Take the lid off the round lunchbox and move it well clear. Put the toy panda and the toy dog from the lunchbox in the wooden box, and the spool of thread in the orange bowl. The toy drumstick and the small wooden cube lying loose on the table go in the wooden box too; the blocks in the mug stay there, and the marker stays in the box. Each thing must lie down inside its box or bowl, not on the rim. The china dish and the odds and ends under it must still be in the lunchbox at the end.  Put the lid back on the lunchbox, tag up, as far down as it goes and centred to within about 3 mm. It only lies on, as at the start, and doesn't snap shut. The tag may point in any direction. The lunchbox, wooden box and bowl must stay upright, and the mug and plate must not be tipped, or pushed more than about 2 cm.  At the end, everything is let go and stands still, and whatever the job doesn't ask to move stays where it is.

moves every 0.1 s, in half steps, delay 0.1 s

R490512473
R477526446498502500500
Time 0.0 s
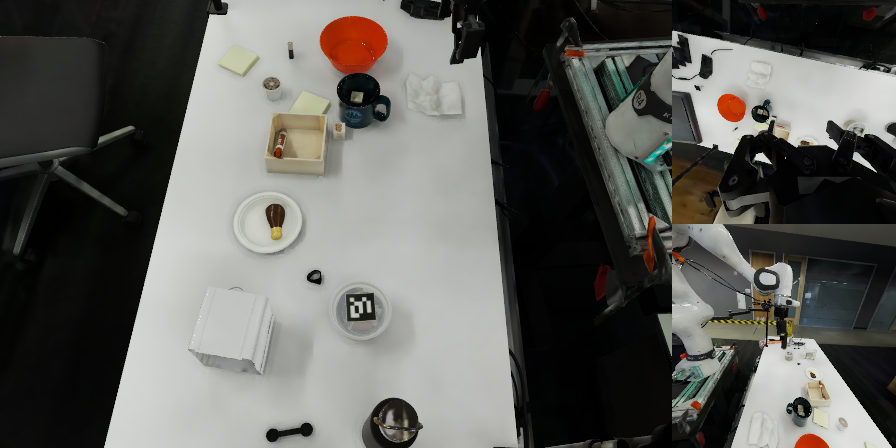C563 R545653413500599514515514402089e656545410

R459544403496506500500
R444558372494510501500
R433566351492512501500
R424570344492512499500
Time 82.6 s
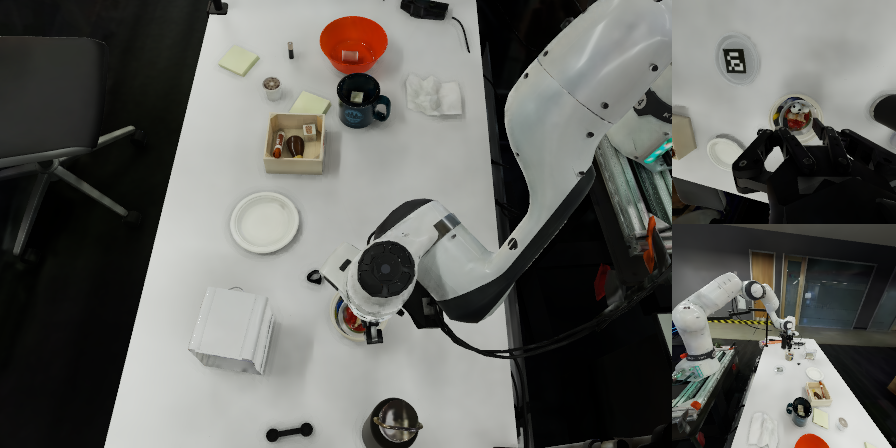C563 R513729322499599517507517402048e593594366

R490522501508512497500
R492520505506506495500
R494518505506504495500
R496514504504502496500
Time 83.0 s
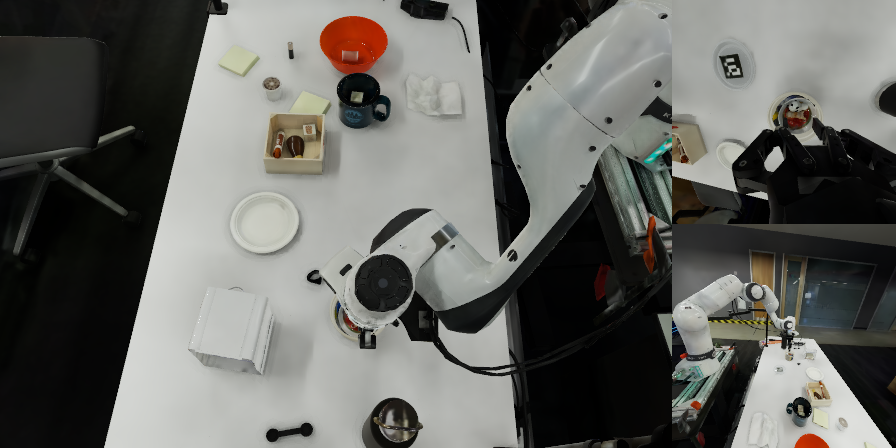C563 R512730321499598519499519402048e593597364

R496512500
R496510498
R498504498
hold
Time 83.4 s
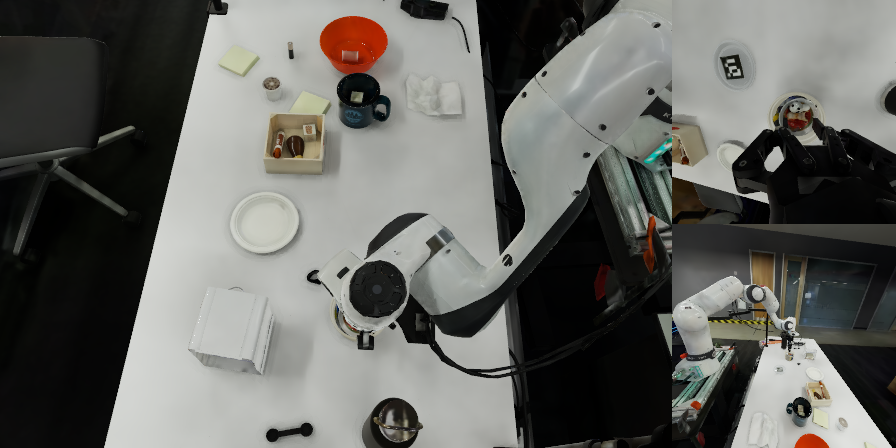C563 R511731322500598521499521402048e593599363

hold
hold
hold
R504498500
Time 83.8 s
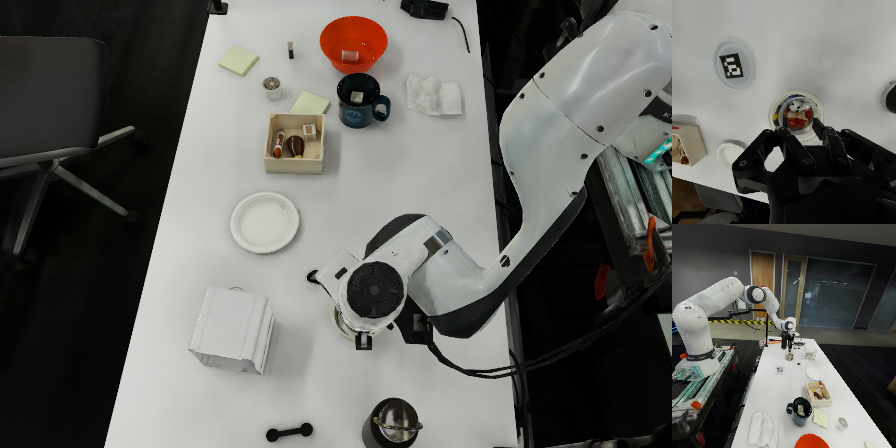C563 R511731322500598521498521402048e592599363

R504498498
R504498500
hold
hold
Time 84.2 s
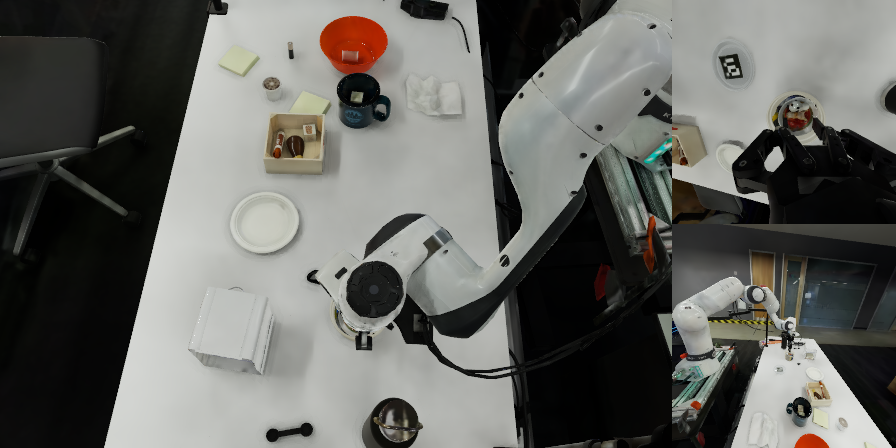C563 R511732322501598521498521402048e592599364

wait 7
R502504500
R504510500
R504516502
R504520504
R500518502
R498522502
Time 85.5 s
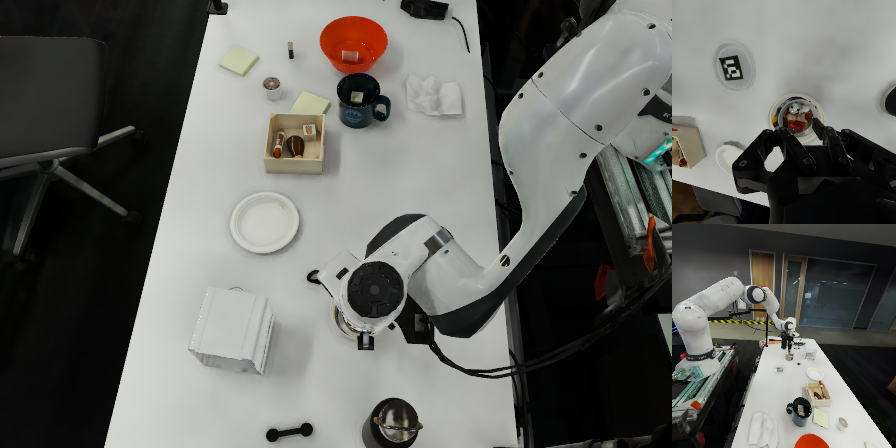C563 R512732322501598521499521402048e592599364

R496526502
R496526500
R494530501
R492532499
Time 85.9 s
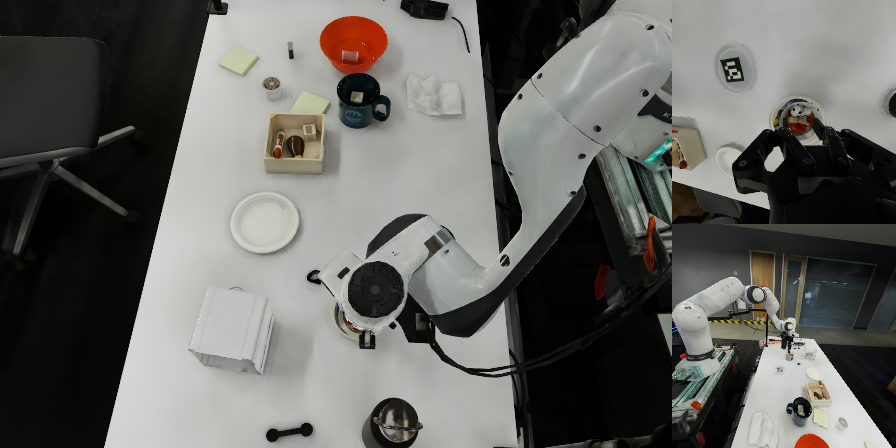C563 R513733323502598521499521402048e592600364

R492530499
R490526497
R490522497
R490518495
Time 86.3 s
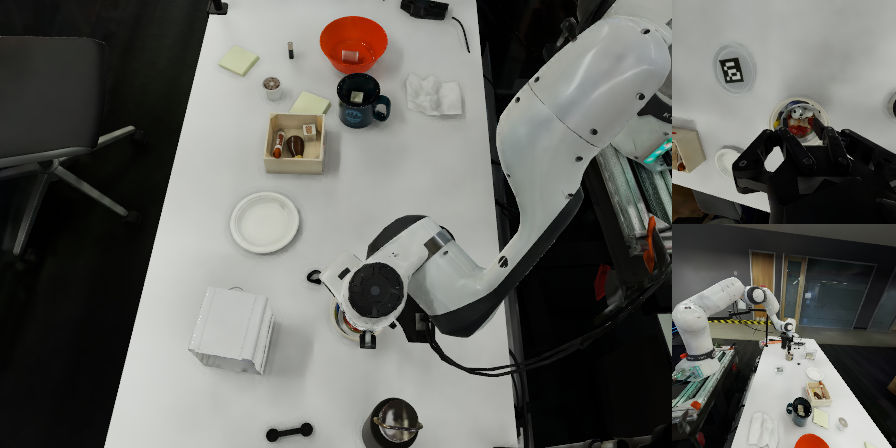C563 R513735323502598521499522402048e592600364

R490518495
R490518495
R492516497
R492512497
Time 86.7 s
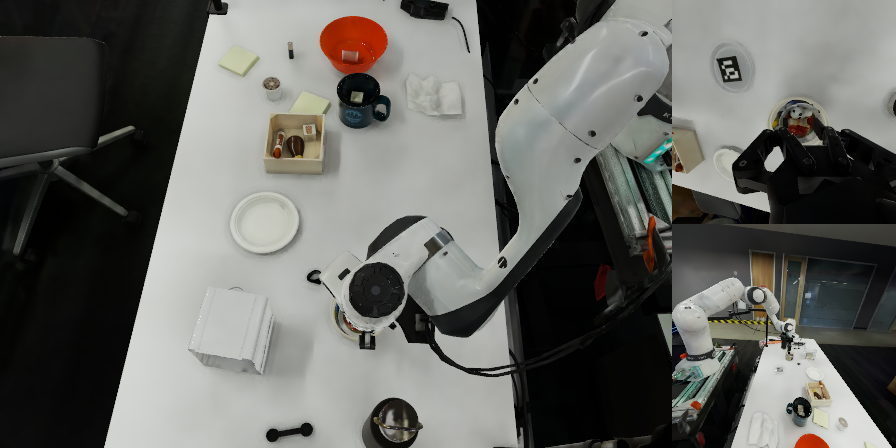C563 R513736323501598521499521402048e592601363

R494506499
R492500499
R492498499
R494496499
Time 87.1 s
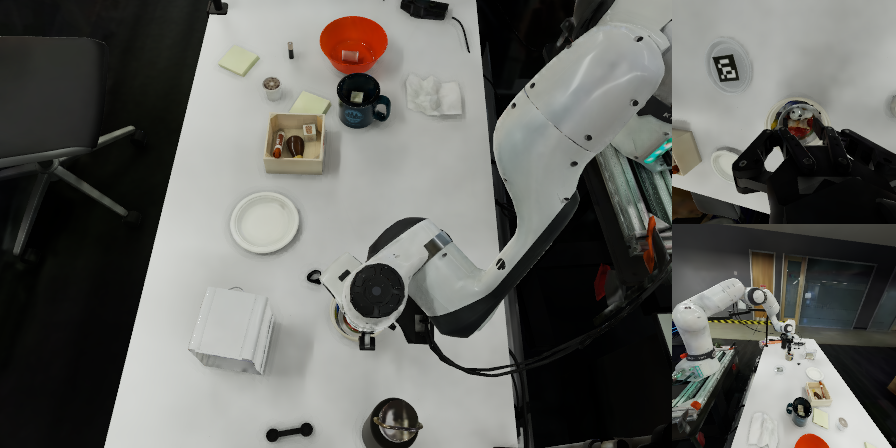C563 R513737323501598520499520402048e591602363

R496498500
hold
hold
hold
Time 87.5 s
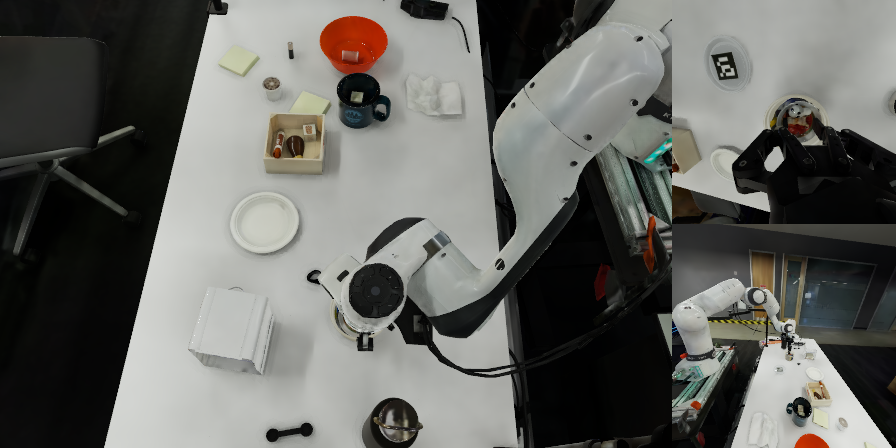C563 R512737322500598520499520402048e591602363

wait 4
R500504502
R500508502
R498512502
R498516502
R500516504
R500516504
R500510502
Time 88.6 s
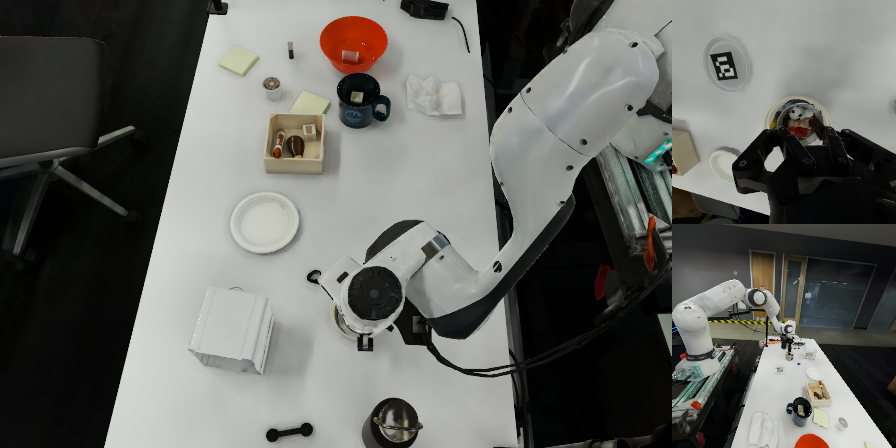C563 R512740323501598521499521402048e591604363

R498506500
R498504500
R498504500
R498504500
R498504500
R498504500
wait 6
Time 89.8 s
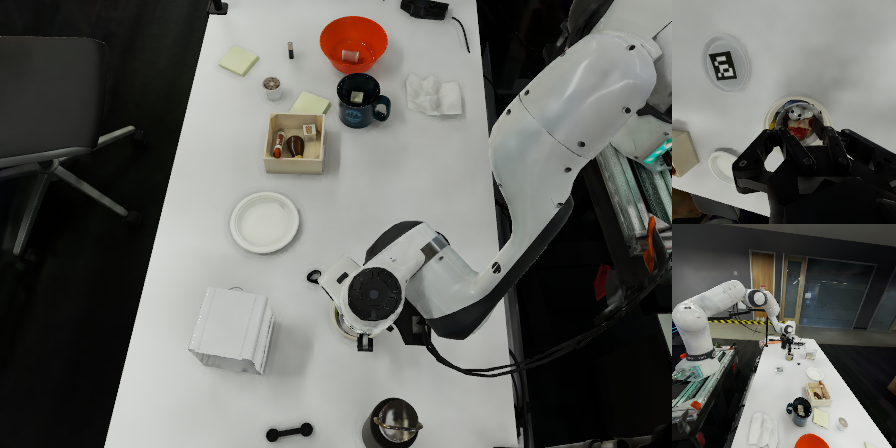C563 R512740323501598521499521402048e591604363

hold
R500502502500502500460
R502502502500502500460
R502500500500500500460
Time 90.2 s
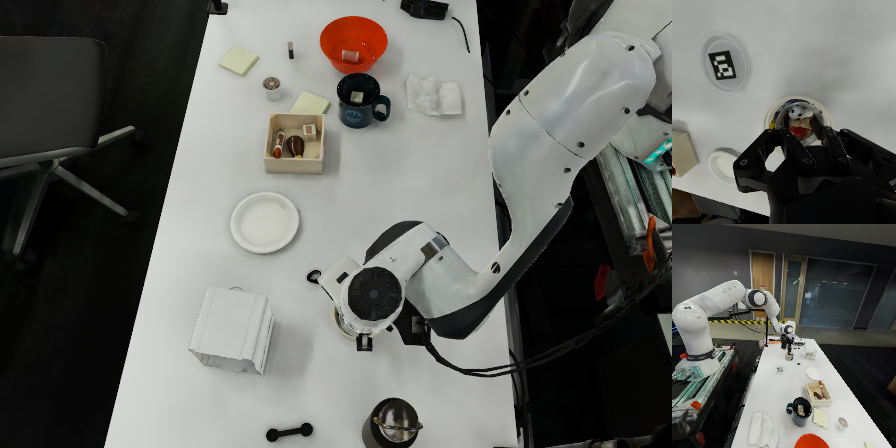C563 R512740323501598521499521402043e591604363

R502500500500500500460
R502500500500500500460
R502500500500500500460
hold
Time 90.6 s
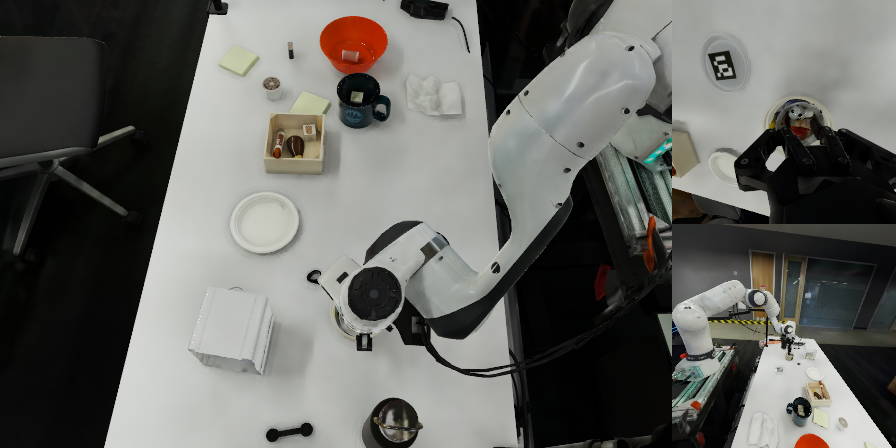C563 R512740323500598521498521402041e591604363

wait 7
R500482498
R498466498
R498448496
R496432496
R498406498
R502388502
R498386546501500494490
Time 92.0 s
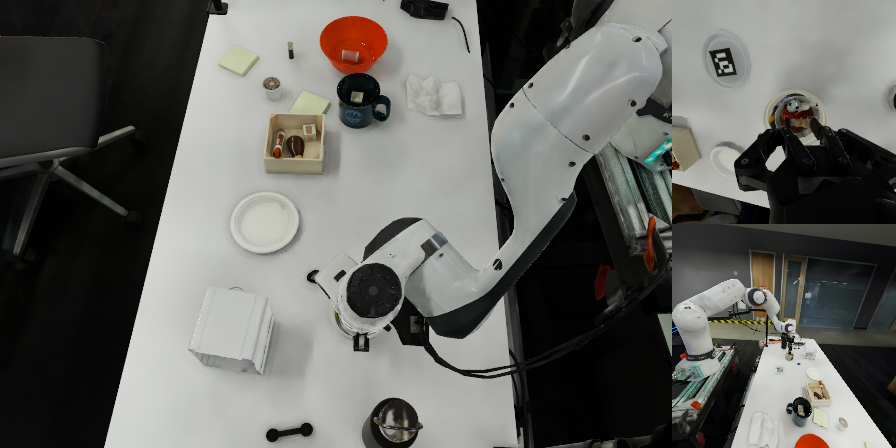C563 R509735321499598519498519402041e591602364

R494392587499500492490
R486420638497500488490
R481446670493498487490
R478466683489498487490
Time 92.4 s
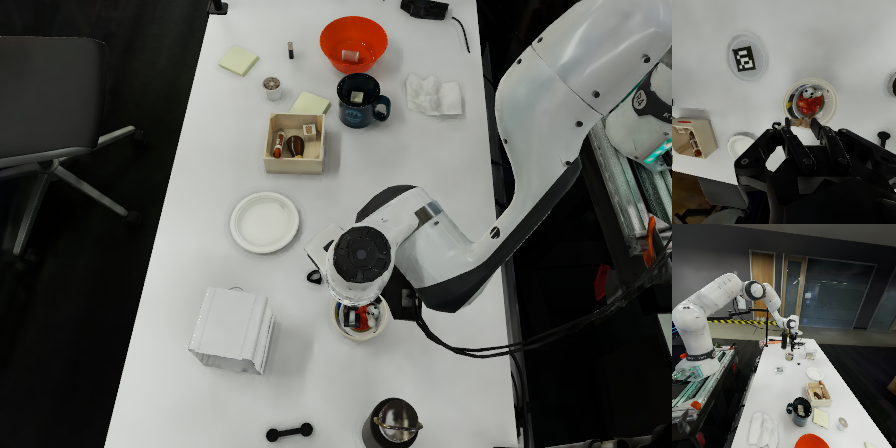C563 R505724332500598520496520402041e591594369

R476476679487498487490
R479480667483498487490
R480478654481496490490
R477478647481496490490
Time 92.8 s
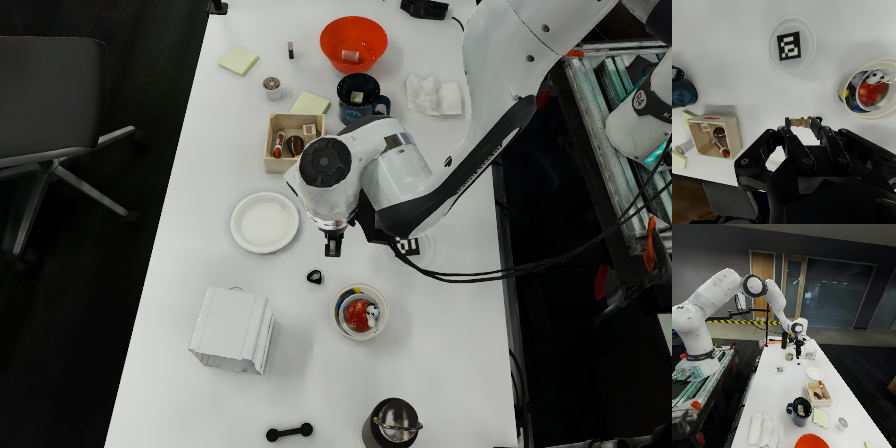C563 R498724363504598517496518402041e587589382

R477476643479498490490
R472476641479498490490
R468476641479498490490
R462476640479498492490
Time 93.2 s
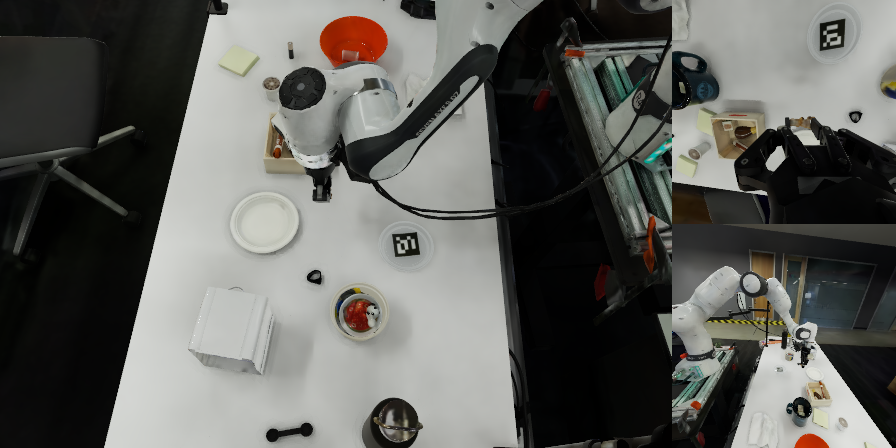C563 R493724389508599512496513401041e583589395

R458480640479498490490
R454488633479498490490
R451498627479496490490
R456526592481496492490
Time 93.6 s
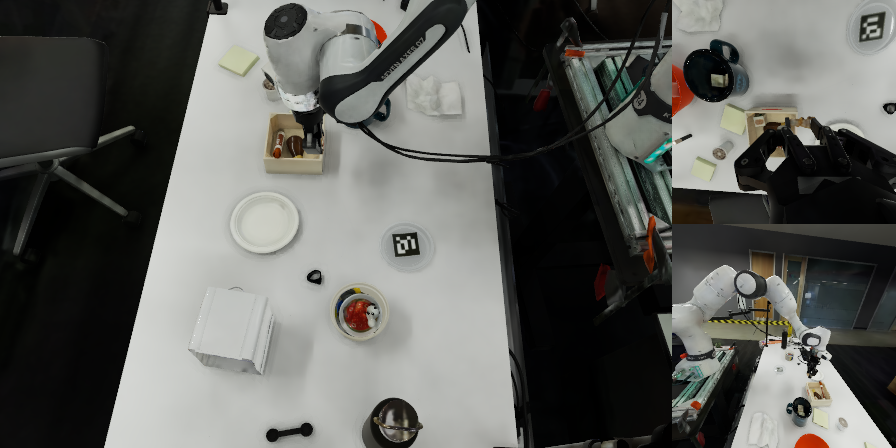C563 R488722415511599507495508400041e580591408

R463552560483496493490
R471576517486496495490
R477590490488496497490
R482586478490496497490
